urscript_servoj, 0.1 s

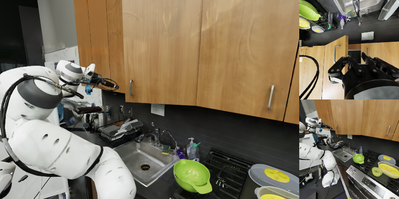R joints 1 -46 66 -108 -21 113 75, 186 512 606, 91 -4 -41, 4 100 0, 45. Camera -97 -447 722, 48 85 -20, 87 -49 0
servoj([0.0138, -0.8090, 1.1508, -1.8820, -0.3672, 1.9658, 1.3090])
rq_move(125)

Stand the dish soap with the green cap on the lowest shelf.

servoj([-0.2393, -0.7985, 1.3000, -1.7485, -0.3945, 1.9367, 1.3514])
rq_move(127)
